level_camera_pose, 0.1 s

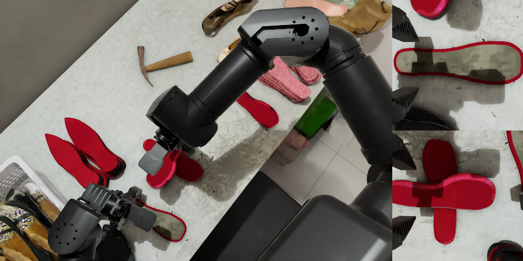R -61 881 183, 0 100 1, -80 0 59, 75. L -208 923 -13, 0 100 -1, -46 -1 -89, 74. Camera 958, 0 97 25, 100 0 0
R485720296500600501420500559075 L448731247500600499454499411074

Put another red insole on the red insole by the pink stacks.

L446717245500600500454500411074
